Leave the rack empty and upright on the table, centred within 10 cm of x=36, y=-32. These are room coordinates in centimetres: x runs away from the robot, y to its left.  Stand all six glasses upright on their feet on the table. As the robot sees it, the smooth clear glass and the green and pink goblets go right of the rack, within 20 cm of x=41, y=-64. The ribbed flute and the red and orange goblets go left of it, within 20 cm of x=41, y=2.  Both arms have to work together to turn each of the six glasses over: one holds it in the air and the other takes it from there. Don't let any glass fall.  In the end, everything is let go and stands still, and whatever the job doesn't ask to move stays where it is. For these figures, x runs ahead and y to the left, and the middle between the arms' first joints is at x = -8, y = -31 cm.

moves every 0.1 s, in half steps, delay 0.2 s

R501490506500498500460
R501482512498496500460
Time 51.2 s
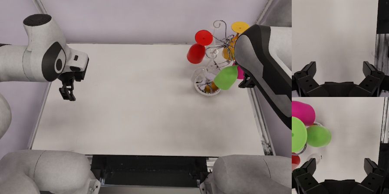C560 R582644358499599511496511401085e579581231 L429670358499600497495497400085e426576243

R501456532496490498460
R502436548494482499474
R504434570490478499489
R506442588488476497500
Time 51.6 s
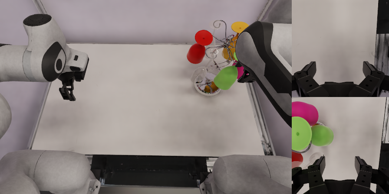C560 R582640360499599513498513401048e579581232 L429670358499600497495497400085e426576243

R507456598486474497500
R508480606484474497500
R510496610484476495500
R510504612484476495500
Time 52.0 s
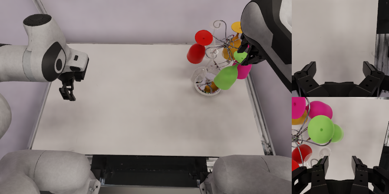C560 R582630370498599512508512401042e580575242 L429670358499600497495497400085e426576243

R510508610484476495500
R512508609486476495500
R512508603488478495500
R511506579489484495500
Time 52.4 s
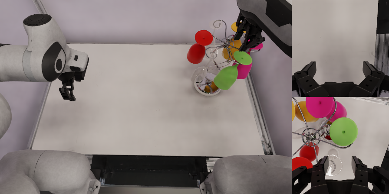C560 R583630384498600507519508402042e581570259 L429670358499600497495497400085e426576243

R510506567489486495500
R509504555491486495500
R509502549491486495500
R508502545492488497500
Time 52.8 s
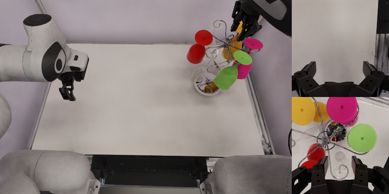C560 R584631396498600504526505404042e581568273 L429670358499600497495497400085e426576243

R508504539492490497500
R509506535494490497500
R506506526494492497500
R506506522494492497500
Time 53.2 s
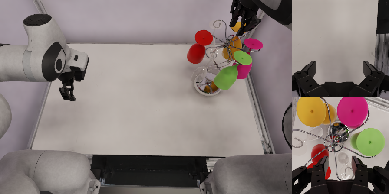C560 R584631402498600503530503405042e581568279 L429670358499600497495497400085e426576243

R506506522494492497500
R506506524494492497500
R506506526494492497500
R506506520494494497500
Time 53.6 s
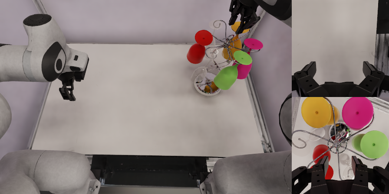C560 R584631404499600502532503405042e581568283 L429670358499600497495497400085e426576243

R507506515494496497500
R507506511496496496500
R507506507496496496500
R507506505496496496500
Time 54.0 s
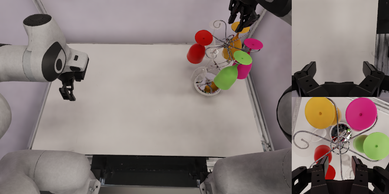C560 R584631406499600502533502406042e581569285 L429670358499600497495497400085e426576243

R507506505496496496500
R505506506
R503504506
R502502504
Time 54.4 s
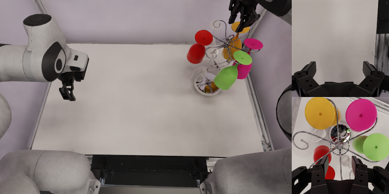C560 R585631407500600501534501406042e581569286 L429670358499600497495497400085e426576243

hold
hold
hold
hold
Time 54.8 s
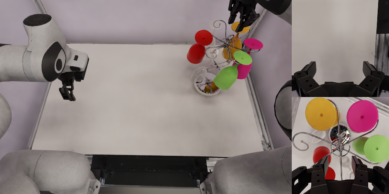C560 R585632408500600500535500406042e581569288 L429670358499600497495497400085e426576243

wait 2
R500512498
R502522498
R504544498
R504562498
R504558500
R502558502
R502552502
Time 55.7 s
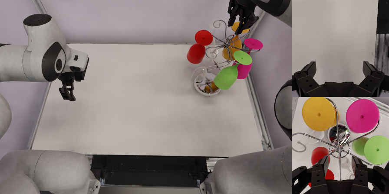C560 R585636407500600499535499406042e581569288 L429670358499600497495497400085e426576243

R502540502
R502538502
R502534502
R502534502
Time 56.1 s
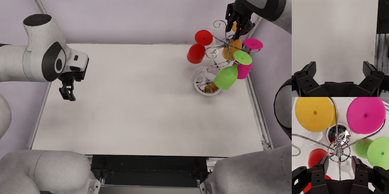C560 R586642407500600498535498406042e581569288 L429670358499600497495497400085e426576243

R502532502
R502532502
R502530504
R502530504
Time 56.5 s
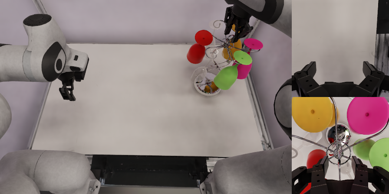C560 R586645407500600498535498406042e581569288 L429670358499600497495497400085e426576243

R502528504
R502522504
R502516504
R502512504
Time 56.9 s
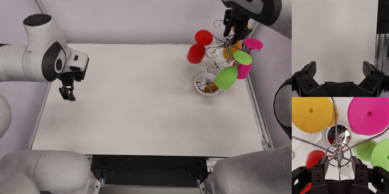C560 R586648407500600498535498406042e581569288 L429670358499600497495497400085e426576243

R502512504
R502512504
R502510502
R502508498
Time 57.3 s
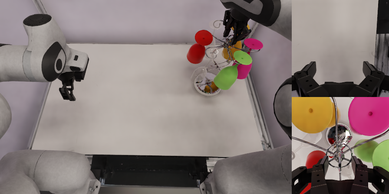C560 R586649407500600499535499406042e581569289 L429670358499600497495497400085e426576243

hold
hold
R502496498
R502496498
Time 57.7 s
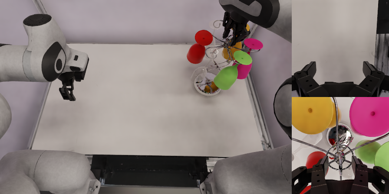C560 R586650407500600500535500406042e581569289 L429670358499600497495497400085e426576243

R502496498
R500496498
R500496498
R498496498
R498496498
R498496498
R498496498
R498496498
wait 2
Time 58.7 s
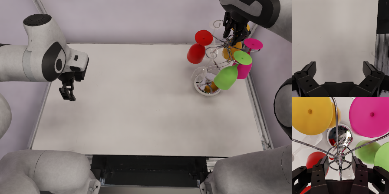C560 R586650407500600500535500406042e581569288 L429670358499600497495497400085e426576243

hold
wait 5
R500502498498500500460
R500502498498500500460
R500502498500500500460
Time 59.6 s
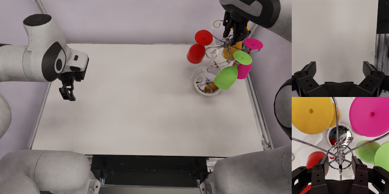C560 R586649407500600500535500406042e581569288 L429670358499600497495497400085e426576243

R500502500500500500474
R500502500500500500483
R500502500500500500483
R500502500500500500483
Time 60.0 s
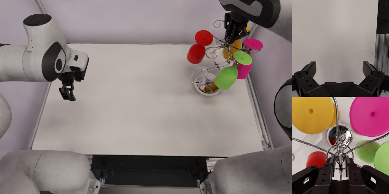C560 R586649407500600500535500406017e581569288 L429670358499600497495497400085e426576243

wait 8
R500494500
R500486500
R500474500
R500462500
R500454500
R500446500
R500446502
R501446506
R501448510
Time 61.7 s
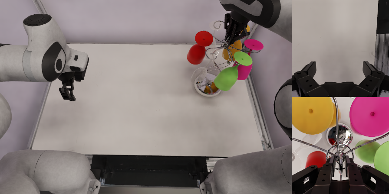C560 R586649406500600498535498406017e581569288 L429670358499600497495497400085e426576243

R501448510
R501448510
R501450512
R501460510
